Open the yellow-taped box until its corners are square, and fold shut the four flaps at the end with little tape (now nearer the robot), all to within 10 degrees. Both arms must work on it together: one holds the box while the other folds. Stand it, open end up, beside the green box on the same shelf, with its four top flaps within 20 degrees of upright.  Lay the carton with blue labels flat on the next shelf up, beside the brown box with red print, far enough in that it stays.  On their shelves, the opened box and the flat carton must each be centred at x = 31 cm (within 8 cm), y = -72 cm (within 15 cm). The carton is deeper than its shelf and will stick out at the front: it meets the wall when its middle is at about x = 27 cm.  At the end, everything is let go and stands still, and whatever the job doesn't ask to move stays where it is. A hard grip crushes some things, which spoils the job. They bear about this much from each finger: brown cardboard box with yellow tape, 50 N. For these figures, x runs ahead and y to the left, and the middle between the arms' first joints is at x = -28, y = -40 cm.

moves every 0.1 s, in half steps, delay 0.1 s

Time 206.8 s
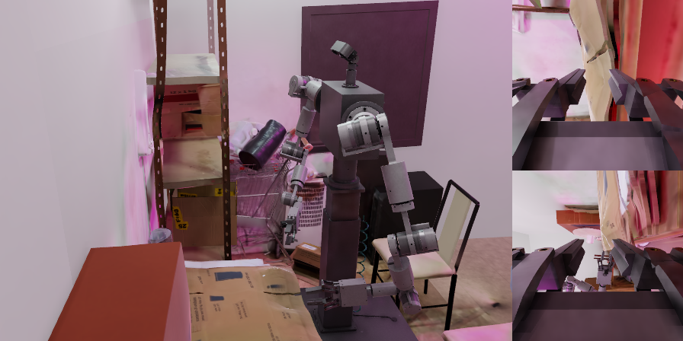C520 R532734679476504403505600503040e562687825 L543751598401515506515599497035e608675560

L484500500500500500495
Re510500497 L496500500500500500495
Re510500497 L500500500500502500489
L500500500500502500489
L500500500500500500489
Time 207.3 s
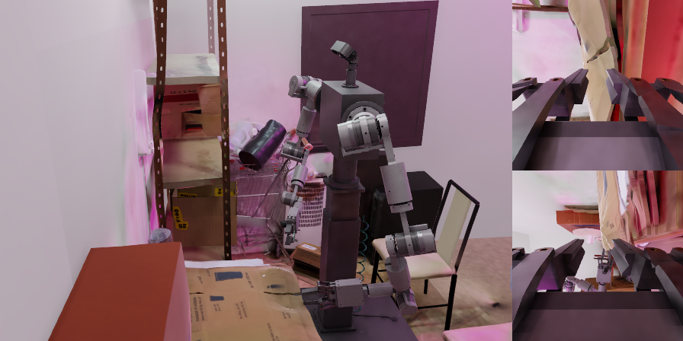C520 R532734679476504403505600503040e563687825 L540751598401515506515599497024e606675559

L500500500500500500490
L500500500500500500491
L500500500500500500493
L500500500500500500495
L500500500500500500495
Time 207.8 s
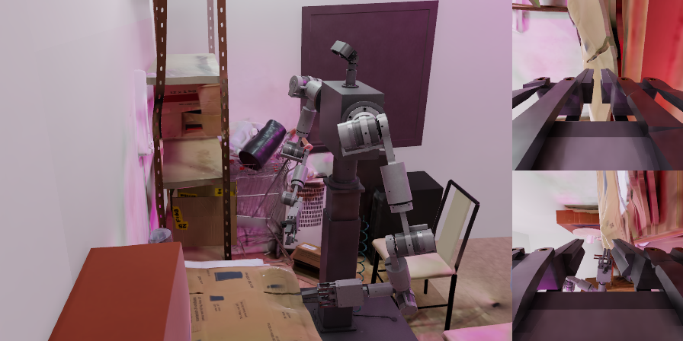C520 R532734679476504403505600503040e563687825 L540751598401515506515599497010e606675559

L500500500500500500495
L500488500500500500505
L500476500
L502474498
L502476498
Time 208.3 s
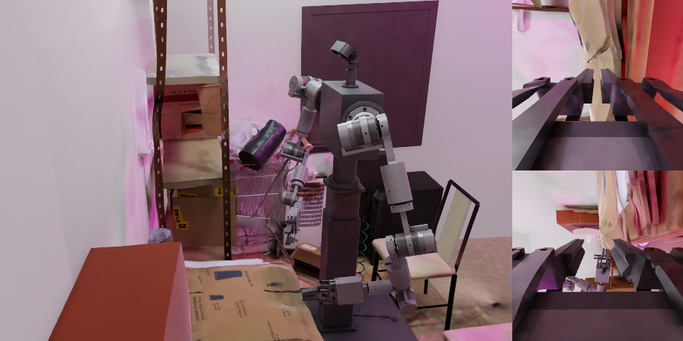C520 R532734679476504403505600503040e563687825 L540748598401515506515599498009e606674556

L500486500
L500486500
L500482500
L500482500
L500482500
